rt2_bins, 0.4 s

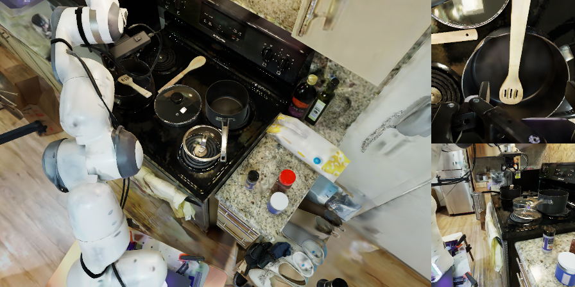R 626 354 195, 1 2 -100, -90 43 0, 87. Camera 76 -239 1007, 42 17 -89, 39 -92 1

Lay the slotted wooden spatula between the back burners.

0 128 122 82 114 135 126 91
